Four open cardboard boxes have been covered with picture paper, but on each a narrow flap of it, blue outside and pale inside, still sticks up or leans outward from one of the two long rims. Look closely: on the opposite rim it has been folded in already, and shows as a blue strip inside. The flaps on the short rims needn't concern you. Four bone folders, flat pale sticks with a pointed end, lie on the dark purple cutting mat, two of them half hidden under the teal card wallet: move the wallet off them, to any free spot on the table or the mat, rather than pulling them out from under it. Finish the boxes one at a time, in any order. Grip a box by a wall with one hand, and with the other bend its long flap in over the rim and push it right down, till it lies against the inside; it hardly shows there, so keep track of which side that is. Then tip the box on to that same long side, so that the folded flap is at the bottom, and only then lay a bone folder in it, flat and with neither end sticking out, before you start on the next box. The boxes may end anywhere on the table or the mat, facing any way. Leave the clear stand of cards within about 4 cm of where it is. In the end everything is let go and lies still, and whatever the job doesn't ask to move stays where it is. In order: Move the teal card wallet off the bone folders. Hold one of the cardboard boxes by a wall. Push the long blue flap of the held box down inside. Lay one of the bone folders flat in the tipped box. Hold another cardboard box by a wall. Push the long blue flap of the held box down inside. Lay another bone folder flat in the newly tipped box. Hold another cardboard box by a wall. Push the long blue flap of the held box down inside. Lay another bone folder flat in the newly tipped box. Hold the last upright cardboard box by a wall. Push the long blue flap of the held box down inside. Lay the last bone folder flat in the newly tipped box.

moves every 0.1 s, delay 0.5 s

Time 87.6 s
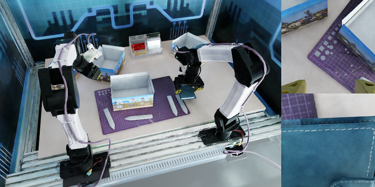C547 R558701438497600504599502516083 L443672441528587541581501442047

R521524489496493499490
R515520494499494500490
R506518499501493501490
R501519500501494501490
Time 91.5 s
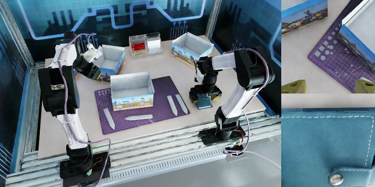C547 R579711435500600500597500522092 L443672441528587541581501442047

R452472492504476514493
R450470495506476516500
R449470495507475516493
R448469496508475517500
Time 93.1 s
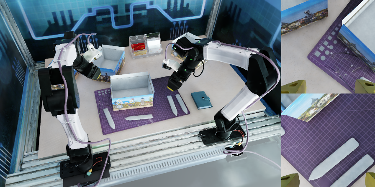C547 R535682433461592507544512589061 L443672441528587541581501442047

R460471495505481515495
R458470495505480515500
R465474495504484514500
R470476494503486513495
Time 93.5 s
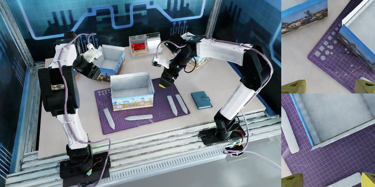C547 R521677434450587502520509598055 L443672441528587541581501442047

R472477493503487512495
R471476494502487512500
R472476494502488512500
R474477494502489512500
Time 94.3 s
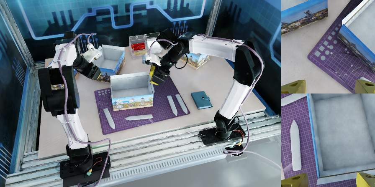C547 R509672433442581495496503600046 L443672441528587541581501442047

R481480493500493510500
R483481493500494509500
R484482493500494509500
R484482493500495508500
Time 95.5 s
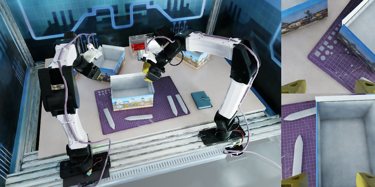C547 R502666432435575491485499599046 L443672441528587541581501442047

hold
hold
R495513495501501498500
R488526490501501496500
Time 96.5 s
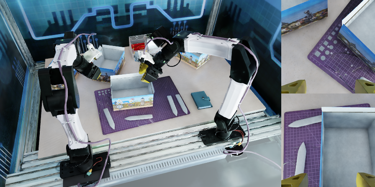C547 R497667429433573487480499598046 L443672441528587541581501442047

R489538503503507496500
R492535505502507497500
R494530507502507497500
R495528507502506497500
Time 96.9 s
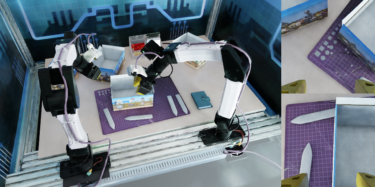C547 R491681423438577484477501597046 L443672441528587541581501442047

R497526505502506497500
R500522504502505497500
R503517504501505497500
R505513505501505497500
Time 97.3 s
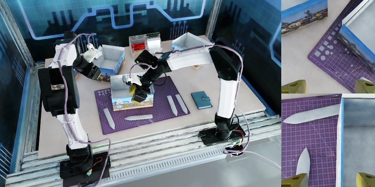C547 R486691421439578485478501598046 L443672441528587541581501442047

R507512504501505496494
R508512503501505496494
R508513503501505495488
R508513503500505495488
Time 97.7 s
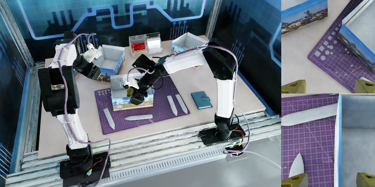C547 R483696422438578486478500598046 L443672441528587541581501442047

R507510503500504496488
R505507502500503497488
R503505501500502498488
R501502501500501499488
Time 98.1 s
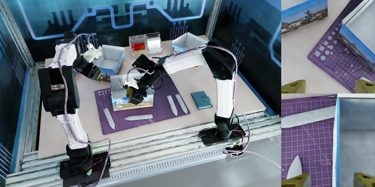C547 R483696422438577487479499598038 L443672441528587541581501442047

R500500500500500500490
R500500499500500500492
R500500499500500500495
hold
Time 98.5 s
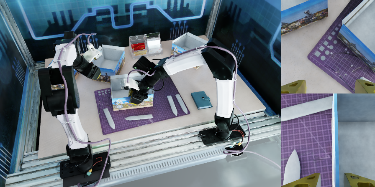C547 R485698423440579489482500598019 L443672441528587541581501442047

hold
hold
hold
R500491499
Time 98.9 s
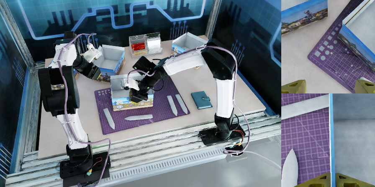C547 R485699423440580491484499599002 L443672441528587541581501442047

R500482499
R500482499
R500482499
R500483499
R500483499
R500483499
R500483499
R500484500
R499486500
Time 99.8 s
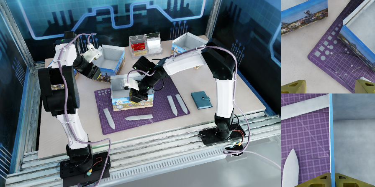C547 R485699423441580490484500599002 L443672441528587541581501442047

R497487502501499503500
R495489503502499504500
R494491504502499504500
R495493503502499504500
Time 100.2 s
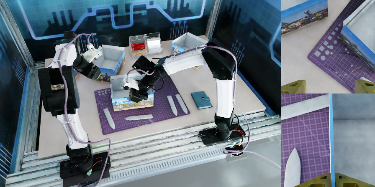C547 R485698422442581489484501599002 L443672441528587541581501442047

R495495503501500503500
R496496502501500503500
R496497502
R496497502
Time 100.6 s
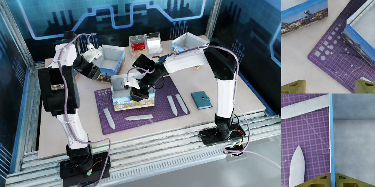C547 R486696422443581489484502599002 L443672441528587541581501442047

R497498502
R498499501
hold
hold
hold
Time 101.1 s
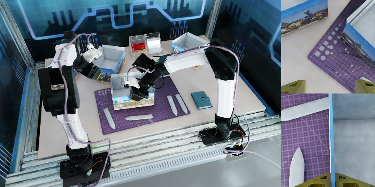C547 R486695422442581490484501599002 L443672441528587541581501442047

R501502499
R501502499
R502502499
R502502499
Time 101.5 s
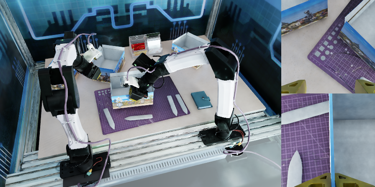C547 R485694423440580490484500599002 L443672441528587541581501442047

R502502499
R501502499
R511490498500499499500
R520479496500498498500
R528469493500497498500
R539481498500492494500 L511499510499502499491
R548500505501488490500 L522498519499504498491
R550515508500486487500 L529498526499505498495
R552519506500482487500 L533503526496505497492
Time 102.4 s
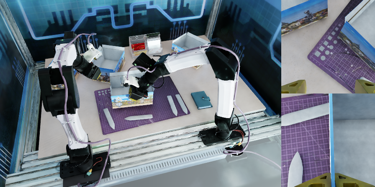C547 R485692422439579490483499599002 L443672441528587541581501442047

R552517500499479489500 L533506525495504497492
R549513497498478492500 L531506523495503497500
R550510494496478494500 L533508519494503497492
R552507490495477496500 L535509517494503497493
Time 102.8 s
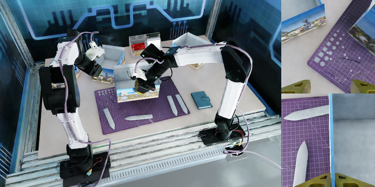C547 R494683424439579490478496597002 L448670445530586542579502439039

R549504487494477497500 L535510515494503497500
R548505483492478499500 L537512514493503497492
R545506480491478501500 L538513513493503497492
R542507478490480502500 L536513512493502497500
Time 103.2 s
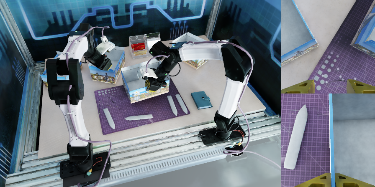C547 R507687429447583484464495593002 L458670454534585539574501433030

R531507476490485501500 L538515509493503497493
R520507474489489499500 L539516508493503497493
R513505475489493498500 L537516507493503498500
R510504477489496497500 L538517506493503498500
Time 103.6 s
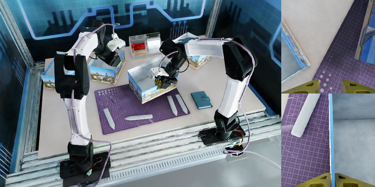C547 R519687432450583476448493585002 L470670460538585536570498429020

R510505479488497496500 L536517504492502498500
R511505479488498496500 L532517503493502498500
R510505481489499495500 L526517501493502499500
R509505485490500495500 L519518495493500499500
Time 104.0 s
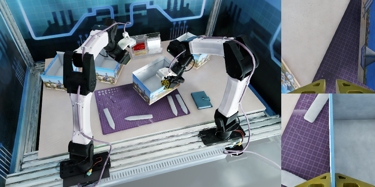C547 R525688432450582471438490578002 L483672464542585533566496425011

R507504490493500496500 L513517491494499499500
R505504493495500497500 L510517489494499500500
R503504497497500498500 L508517489495499500500
R502504499 L507511492
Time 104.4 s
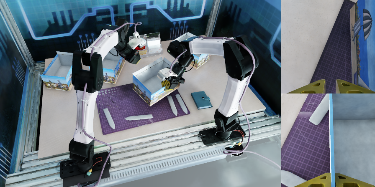C547 R526688430451581468436492576002 L494674466545585529563494422011

R500502501 L507508493
L506504494
L506499495
L504495497502499499500
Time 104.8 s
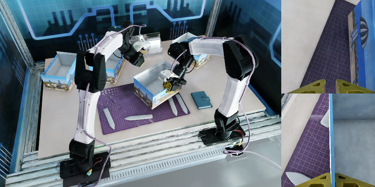C547 R528688426453580463435498576002 L499677464545586525562490422011

L502493499503498499500
L501493501503498499500
L500493500503498499500
L500494500
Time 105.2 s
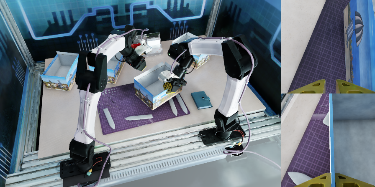C547 R528689426454580461435500576002 L501682461544587522562488422011

L500494500
L500495501
L500497501
hold
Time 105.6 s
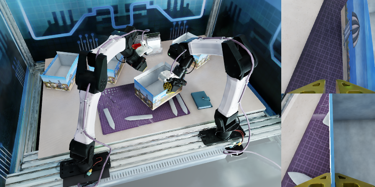C547 R528689426454580461435500576002 L502682461545587522562488423011

hold
hold
hold
hold
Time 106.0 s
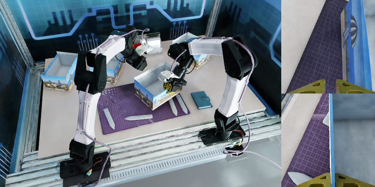C547 R528689426454580461435500576002 L502680461545586524563489423011

L500500498
L499500497
L499500497500500500540
L499498498501500499540
R499500502 L500499498500500499540
R498499503 L501501498499501499540
R498499503 L501500500500501499534
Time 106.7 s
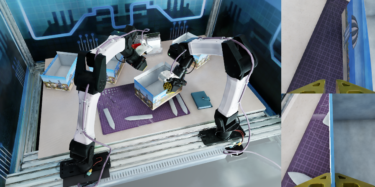C547 R528689426454580461435500576002 L501680460545586525563489423011

R498499502 L501500500500501499515
R499499502
hold
hold
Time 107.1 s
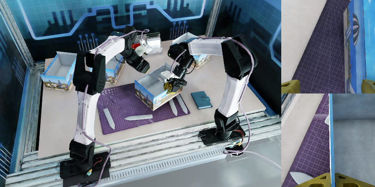C547 R528689426455580461435501576002 L501680460544586526564490423069

hold
L506500497499500499484
L510499496499500499484
L514499494499500499475
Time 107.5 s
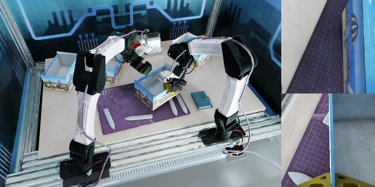C547 R528689426454580461435500576002 L501680460545586526564490423093

L516499493500500499483
L514499494500500499475
L511498495500499500483
L508497497500498500491
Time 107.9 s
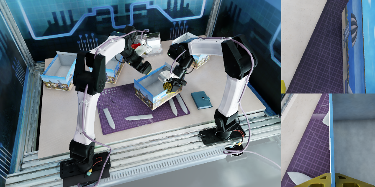C547 R528689426454580461435500576002 L501680460545586526563490423082

L508496497500498500482
L508496497500498501483
L508496498501498501491
L505496499
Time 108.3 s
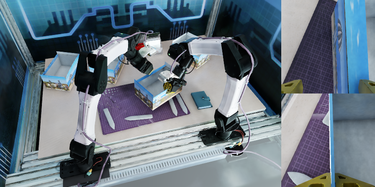C547 R528689426454580461435500576002 L506680458546585524562489422050

L501496501502498501500
L498496503502498501500
L497497503502497502500
L497497503501497502500
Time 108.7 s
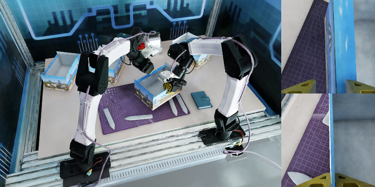C547 R528689426454580461435500576002 L509680456547585523562488422029

L497497503501497502500
L498497502
L498497502
L499497501
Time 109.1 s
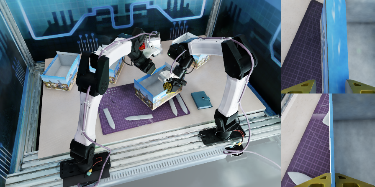C547 R528689426454580461436500576002 L511680455547585523561487422029

L500497500
L501497500
L501498500
hold
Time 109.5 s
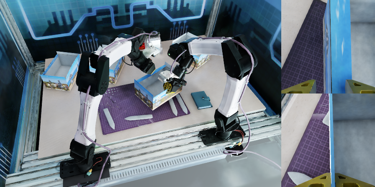C547 R528689426454580461436500576002 L510680456546586524563488423029

hold
hold
L499502501
L498506502
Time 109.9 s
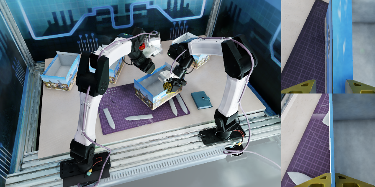C547 R528689426454580462436500576002 L510680456545586525564489424029

L498512502
L498516502
L498520502
L498523501
L498522501
L499522499499501500489
L500521498499501500489
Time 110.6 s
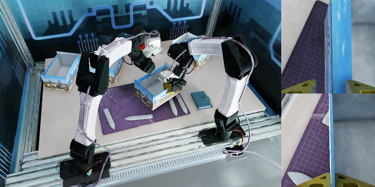C547 R528689426454580462436500576002 L510679456545585526564490424029

L500522497499500501494
L499520498
L499516499499500501487
L500512499500500500487
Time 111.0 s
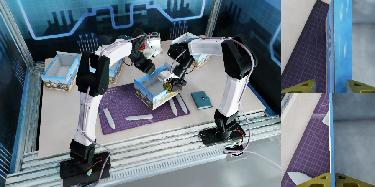C547 R528689426454580462436500577002 L510682457546585526563490423026

L500512499499500500495
R500500498 L497513500
R500500498 L497513500
R500500498 L497512500
